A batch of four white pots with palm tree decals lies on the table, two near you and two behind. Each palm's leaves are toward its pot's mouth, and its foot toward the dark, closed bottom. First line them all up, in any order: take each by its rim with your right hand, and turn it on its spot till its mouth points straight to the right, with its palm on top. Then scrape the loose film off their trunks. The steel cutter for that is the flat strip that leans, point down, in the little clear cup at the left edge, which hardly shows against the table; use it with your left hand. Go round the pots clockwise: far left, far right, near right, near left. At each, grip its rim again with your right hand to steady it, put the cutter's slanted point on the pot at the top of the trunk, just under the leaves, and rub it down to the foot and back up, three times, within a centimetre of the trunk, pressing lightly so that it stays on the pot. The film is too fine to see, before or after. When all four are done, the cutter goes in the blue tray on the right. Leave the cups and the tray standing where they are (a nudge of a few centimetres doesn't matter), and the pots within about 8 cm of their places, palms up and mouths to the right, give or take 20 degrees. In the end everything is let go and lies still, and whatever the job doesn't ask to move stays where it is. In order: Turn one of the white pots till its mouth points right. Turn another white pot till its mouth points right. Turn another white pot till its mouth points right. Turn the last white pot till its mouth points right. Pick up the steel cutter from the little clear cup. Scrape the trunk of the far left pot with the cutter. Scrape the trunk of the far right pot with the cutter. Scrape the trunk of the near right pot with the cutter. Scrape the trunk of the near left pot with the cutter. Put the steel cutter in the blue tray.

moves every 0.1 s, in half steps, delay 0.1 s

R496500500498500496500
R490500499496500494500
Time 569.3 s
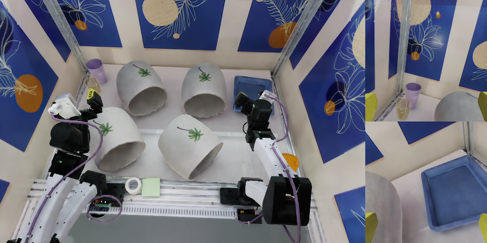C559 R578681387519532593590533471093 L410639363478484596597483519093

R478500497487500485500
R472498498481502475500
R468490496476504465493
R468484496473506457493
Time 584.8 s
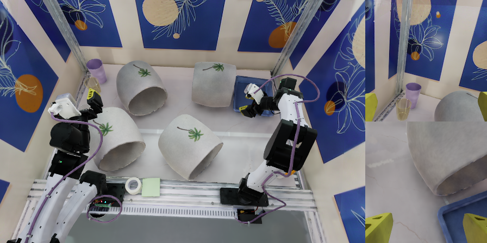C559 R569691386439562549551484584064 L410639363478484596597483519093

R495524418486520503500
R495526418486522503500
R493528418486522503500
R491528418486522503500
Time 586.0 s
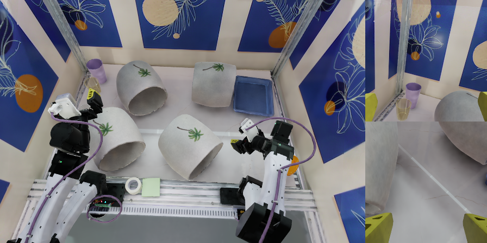C559 R558695347452560564574488567064 L410639363478484596597483519093

R471544450477518515500
R473548457475516513500
R480542465477516511500
R491534477478514507500
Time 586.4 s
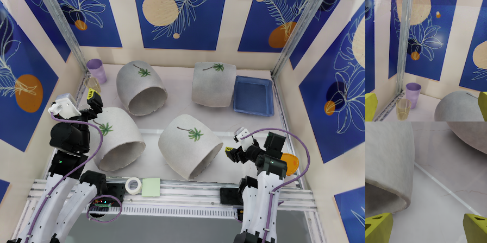C559 R552698340452559565577493564064 L410639363478484596597483519093

R495532488480514507500
R498532496482512505500
R494532500486510503500
R496524508492510500500
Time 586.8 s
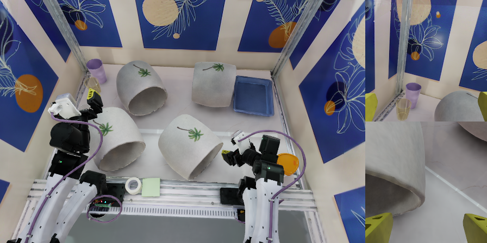C559 R549701338450560562578500563064 L410639363478484596597483519093

R499518514496512500500
R501516518496514500500
R507514518498512498500
R513510517498512496500
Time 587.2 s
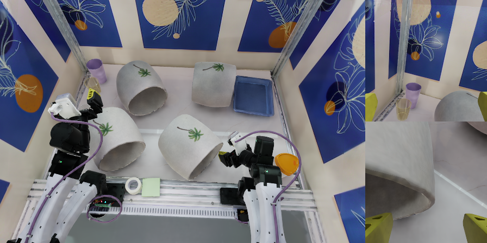C559 R546703338449560562578502562064 L410639363478484596597483519093

R515508515498510496500
R515506513498508496500
R513508511498508496500
R513508511500506496500
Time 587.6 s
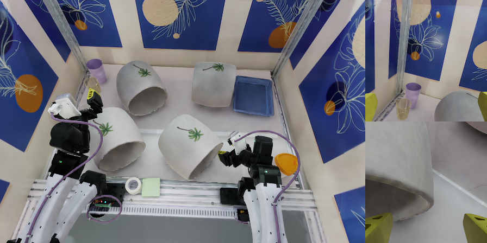C559 R547703339451560563580502560064 L410639363478484596597483519093

R511508509498506496500
R508508506
R504506504
hold
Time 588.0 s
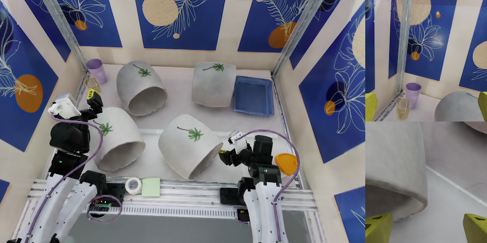C559 R548703340454561564581501558064 L410639363478484596597483519093

hold
hold
hold
hold
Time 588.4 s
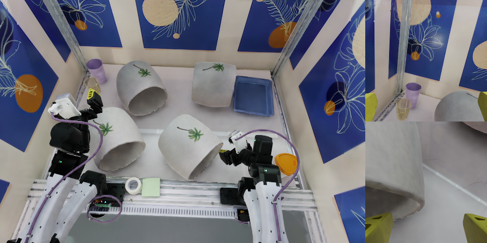C559 R548704340454561564582501558064 L410639363478484596597483519093

R494504502
R490506505
R485510511
R485510515
R489508517
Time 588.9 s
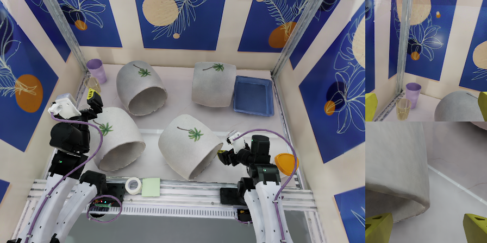C559 R546706340452562562580502560064 L410639363478484596597483519093

R493504518
R495500518506504500500
R493502518506504500500
R493500516
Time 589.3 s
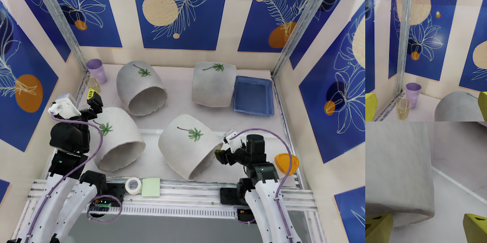C559 R544708342453562562581502559064 L410639363478484596597483519093

R493500516
R493500518
R497498514
R499496512
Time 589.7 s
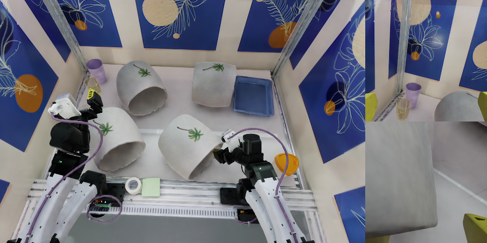C559 R543709343453562562581502559064 L410639363478484596597483519093

R503492510
R500492506
R500494504
R500496504
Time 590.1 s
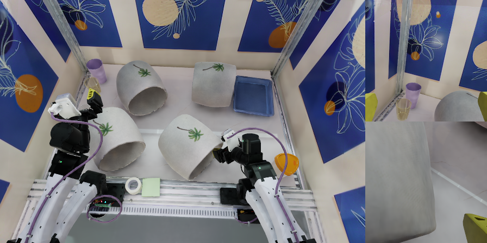C559 R543709344453562563581501558064 L410639363478484596597483519093

R500496504
R500496502
hold
hold
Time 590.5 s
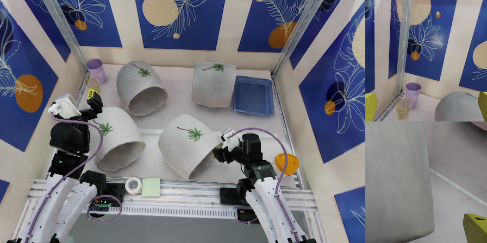C559 R543708344454561564581501558064 L410639363478484596597483519093

hold
R500498500500498500460
R500498500500498500460
R500498500500498500460
R498498498500498500475
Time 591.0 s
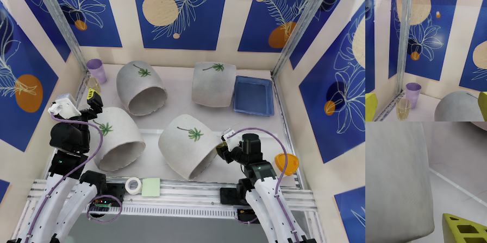C559 R543708344453561564581501558012 L410639363478484596597483519093

R498498500500498500487
R498498500500500500491
R500498500500500500491
R500498500500500500491
R500494504498498498491
R496492508498496496491
R495488520496488494491
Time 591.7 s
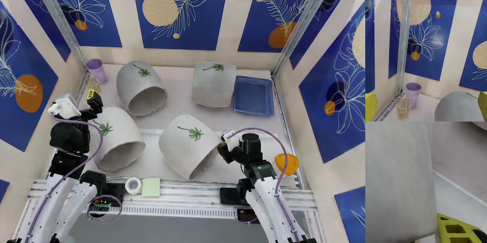C559 R542708345453563562581501559010 L410639363478484596597483519093

R494484530494482492491
R492486543498470494491
R493486550502460496491
R489488555508454498491
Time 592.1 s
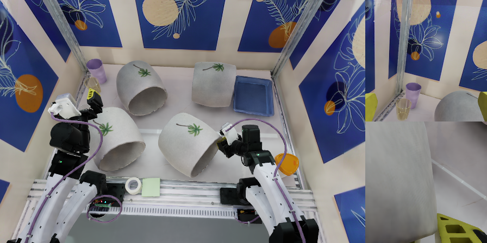C559 R542708350449567553575505566010 L410639363478484596597483519093

R487486557512450497491
R481486557516448497491
R479490555516448499491
R477488553514448499491
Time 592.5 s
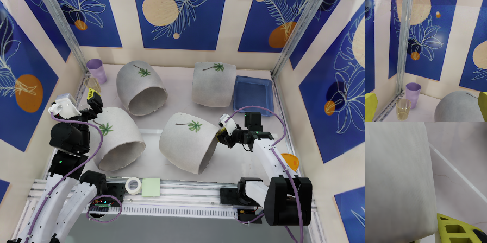C559 R540708360437567538556506583010 L410639363478484596597483519093

R477490549512452499491
R482490533510464499491
R486492527510468501491
R485492523508472502491
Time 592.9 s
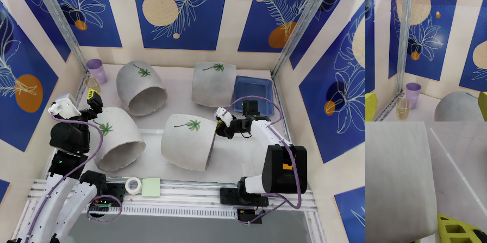C559 R537708366431566529542504591010 L410639363478484596597483519093

R485494523506474502491
R487494521506476502491
R491494515506482502491
R495496512506484504491
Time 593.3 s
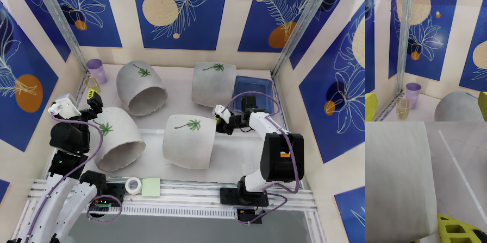C559 R536708369428565522533504594010 L410639363478484596597483519093

R497500510506486508491
R499504510507486510491
R498506508504488508491
R498506504504490504491
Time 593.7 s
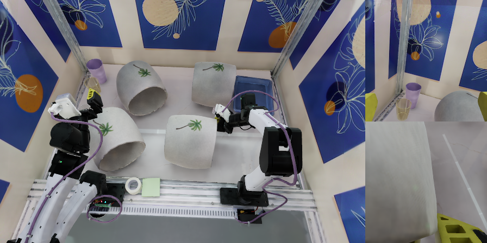C559 R536709371424562520528504596010 L410639363478484596597483519093

R498502502504492502491
R498502502504494500491
R498502502502494500540
R498502502502496500540
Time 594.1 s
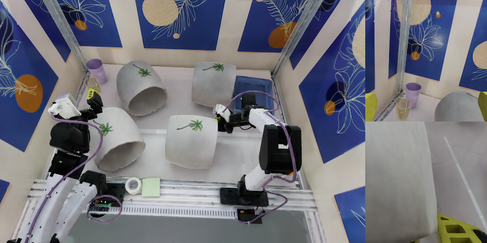C559 R536709371424562520527502596034 L410639363478484596597483519093

R498502500500496500540
R498502496498498500517
R498502494496498502510
R500502494
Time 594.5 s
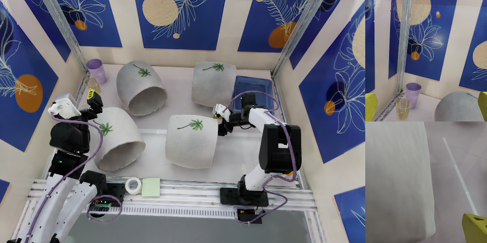C559 R536709372424562520526500597064 L410639363478484596597483519093

R500502494
R498500494
R498498494
R498498494
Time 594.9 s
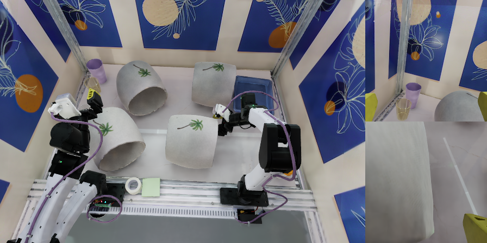C559 R536710372424562520525500597064 L410639363478484596597483519093

R498498494
R498498494
R498498496
R498498498
hold
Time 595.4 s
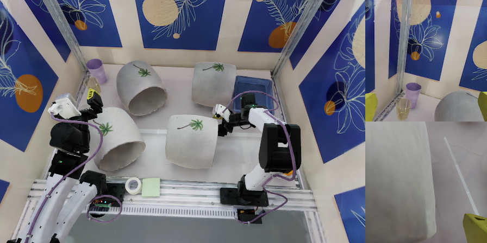C559 R536710371424562519525501597064 L410639363478484596597483519093

hold
hold
R510494497
R520490497
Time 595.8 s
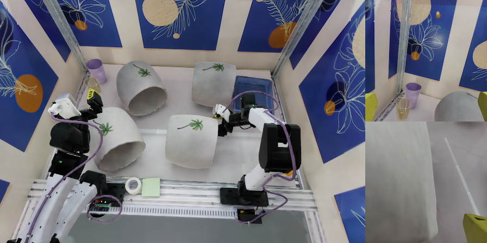C559 R535709371423561519525502597064 L410639363478484596597483519093

R544476495
R564466490
R551472487
R544460505504502492500
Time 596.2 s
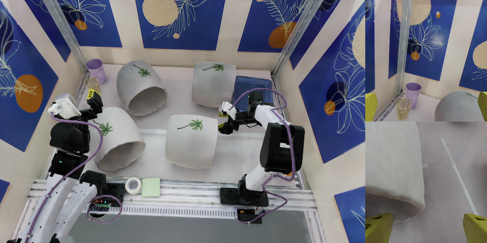C559 R546704373424561523529500596064 L410639363478484596597483519093

R542446526503506486500
R515430557509518475500
R494430574512528465500
R464452562508534463500
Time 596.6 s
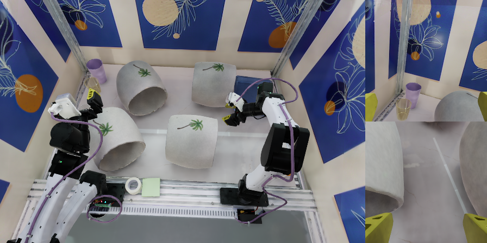C559 R547694380429564529533494594064 L410639363478484596597483519093

R447456559514534463500
R456456563520538467500
R460456566524542469500
R454456565528544470500
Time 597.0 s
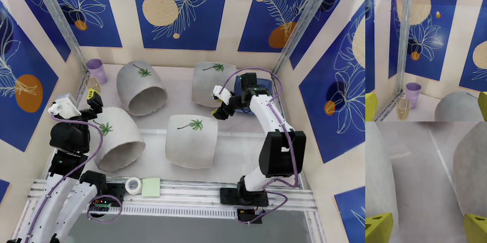C559 R535690385442574535539488591064 L410639363478484596597483519093

R445456561530544472500
R446448565535546474500
R448446565539548476500
R450446567539548478500
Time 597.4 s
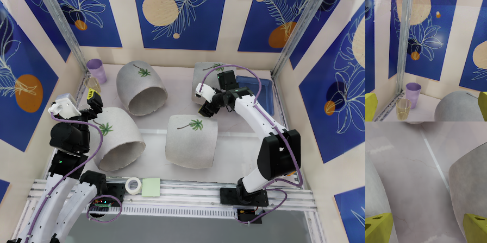C559 R521688387456578545546477586064 L410639363478484596597483519093

R448456567539550480500
R446464565539550480500
R449466561541550482500
R447460559543550483500
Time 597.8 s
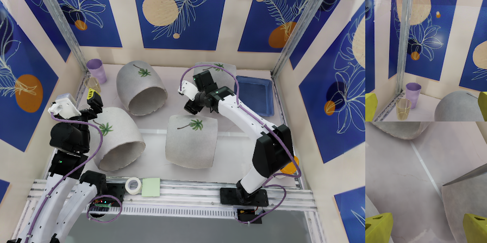C559 R507687390473577558553461575064 L410639363478484596597483519093

R445456559547550485500
R449456555545548487500
R447460549547548487500
R445460545549550487500
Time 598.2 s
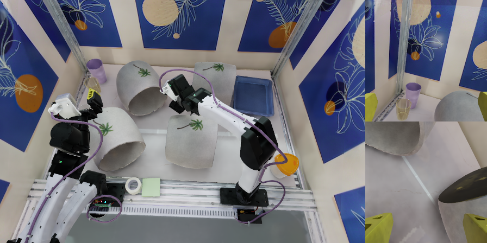C559 R496686393486571569557449564064 L410639363478484596597483519093

R456460541547546489500
R456464535547546489500
R466466530547546489500
R468468528545544487500
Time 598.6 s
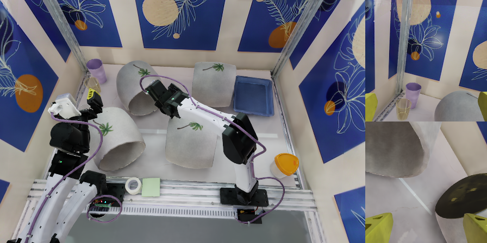C559 R483685397500560580562437548064 L410639363478484596597483519093

R489472517535534490500
R503478522531530490500
R510478527530528492500
R502480534530526494500
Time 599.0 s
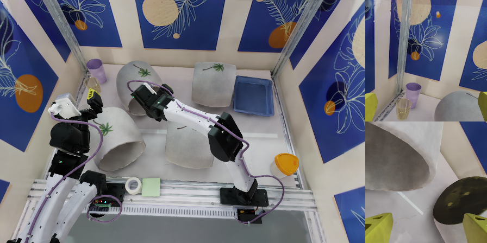C559 R478685398508553585562431537064 L410639363478484596597483519093

R502486530528524494500
R505488526526522495500
R503482524526520497500
R501478524526520497500
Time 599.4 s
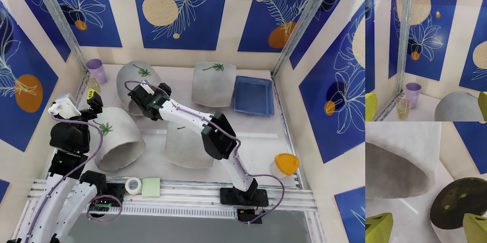C559 R477687401513549586561428532064 L410639363478484596597483519093

R497476524526520498500
R497478520526518498500
R505480514522516497500
R509480510520516497500
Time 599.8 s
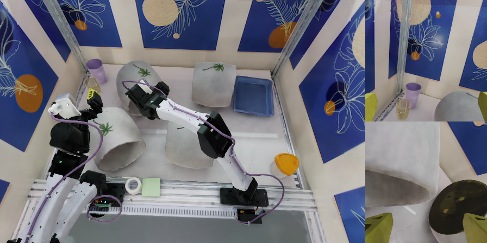C559 R475687403516547587562426528064 L410639363478484596597483519093

R506478508520514499500
R506478508520514499500
R508480506518514499500
R508480506518514499500
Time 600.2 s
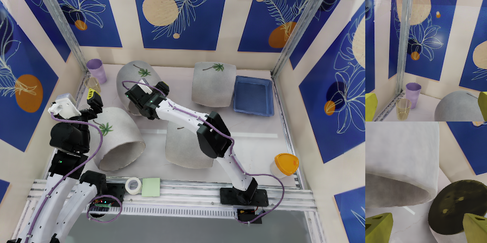C559 R475687404517546587562426527064 L410639363478484596597483519093

R506480506518512499500
R504482506516510501500
R506482506512508501500
R508490504508506500500
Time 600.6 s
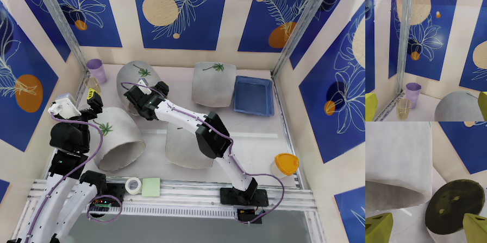C559 R475685404520540590563425519064 L410639363478484596597483519093

R506496502
R504500500
R502504500
R502506498
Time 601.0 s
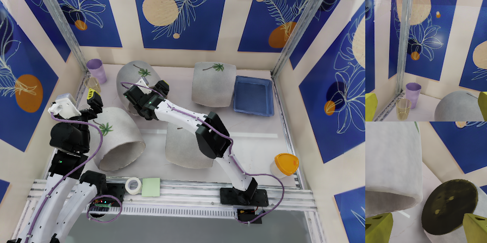C559 R476684405522538590563424517064 L410639363478484596597483519093

R502506500
R502506498
R502506498
R502506498
R500506500
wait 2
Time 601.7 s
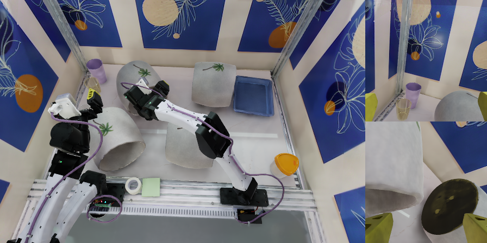C559 R476684404522538590563424517064 L410639363478484596597483519093

hold
R498506508
R499510516
R498516526
R494516530
R496512534
R496500534
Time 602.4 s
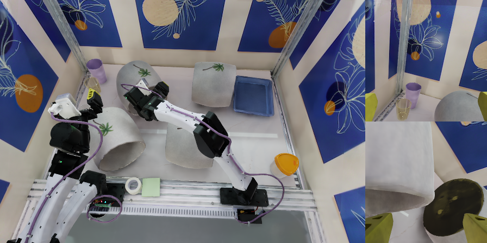C559 R476689407523539589560422518064 L410639363478484596597483519093

R492490529500498506500
R490486527502498508500
R490490527500498506500
R494498526
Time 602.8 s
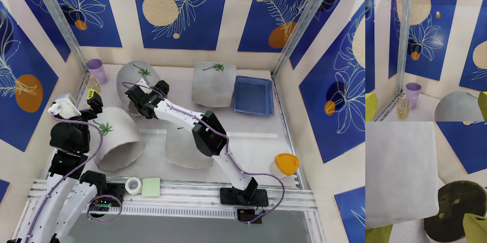C559 R475689410523538590562423517064 L410639363478484596597483519093

R495498524
R497498516
R495492512
R495490510
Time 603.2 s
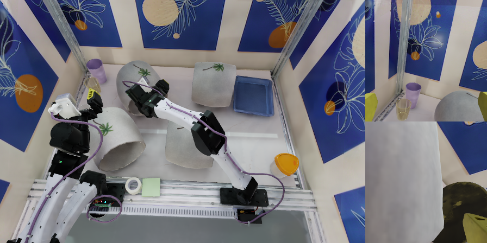C559 R476690411523539589562423517064 L410639363478484596597483519093

R495490510
R495490510
R496492508
R498496506
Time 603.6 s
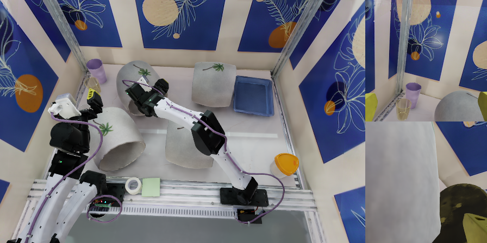C559 R475689412522539590563424518064 L410639363478484596597483519093

hold
hold
hold
hold
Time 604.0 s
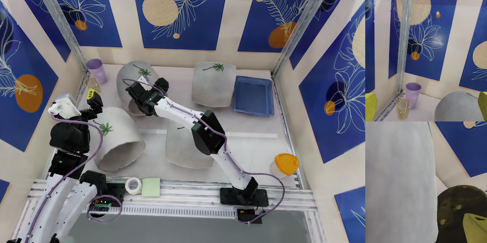C559 R475689412521539589563424518064 L410639363478484596597483519093

hold
R500500500500500500460
R500500500500500500460
R500500500500500500460
R500500500500500500475
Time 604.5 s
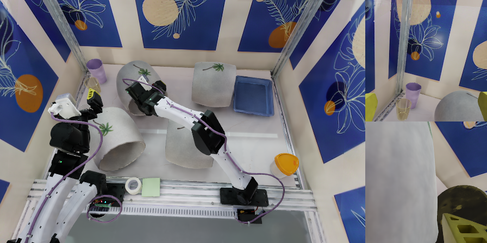C559 R475689412521539590563424518012 L410639363478484596597483519093

R500500500500500500487
R500500498502500500491
R500500500502500500491
R500500500500500500491
R498498502
R496494504500498498491
R491486513498496492491
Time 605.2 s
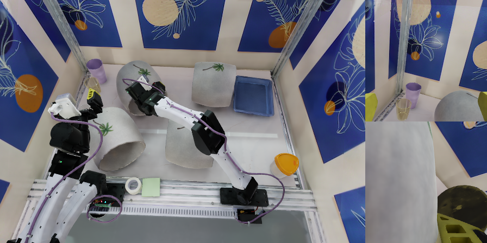C559 R474688413521539590562424519010 L410639363478484596597483519093

R487480519495492488491
R489482523499482486491
R493484524503474488491
R500488532505464490491
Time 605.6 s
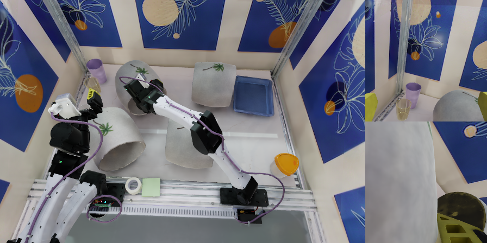C559 R472687415518538591556420522011 L410639363478484596597483519093

R502486540505456490491
R503486546505450490491
R501486550507448490491
R499486550507446490491
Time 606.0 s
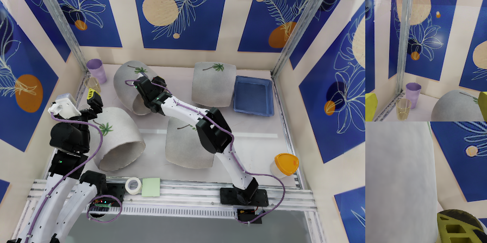C559 R473686422498536593547418532011 L410639363478484596597483519093

R497488550508446492491
R497490550508446494491
R497490548508446496491
R495492544508446496491
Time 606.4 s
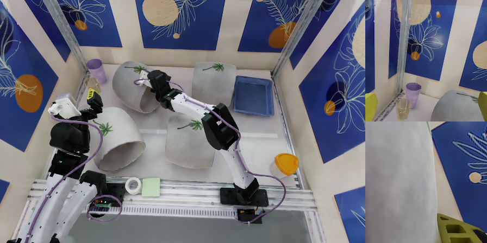C559 R473686430475534590537417542011 L410639363478484596597483519093

R490492543508446496491
R485490545508446496491
R480488543510446495491
R480488531508458496491
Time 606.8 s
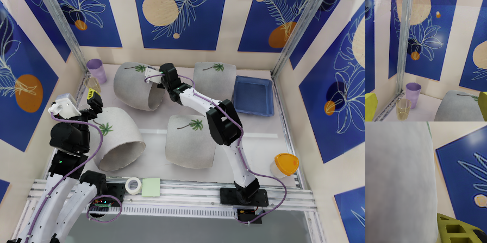C559 R473686437456534583528417548011 L410639363478484596597483519093

R485492525508464500491
R487494521508468500491
R489496521508468502491
R491496517508472502491
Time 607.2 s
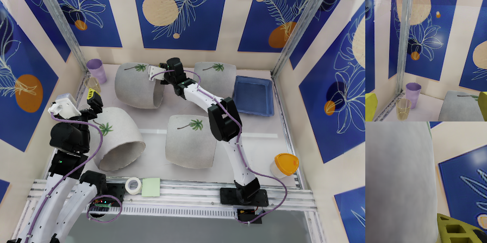C559 R472686442443532575521417551011 L410639363478484596597483519093

R493498514508476504491
R493498512508476504491
R495498512508478504491
R495500510508482502491
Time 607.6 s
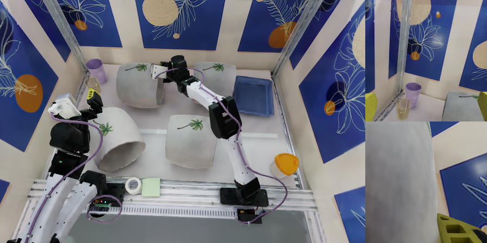C559 R472687444436530570519417553011 L410639363478484596597483519093

R496504506506488502491
R496502504506492500491
R496502502506494500491
R496502502506494500540
